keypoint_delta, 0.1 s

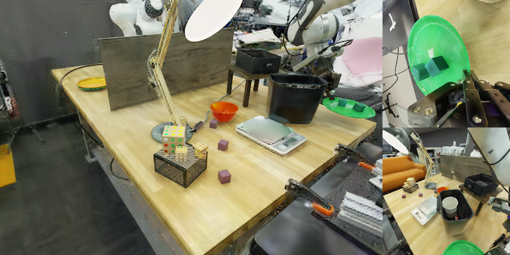R 583 353 881, 15 75 -64, -23 66 72, 4. Camera 423, 1 49 87, 100 -1 0

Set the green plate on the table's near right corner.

R505529514499501502503496496
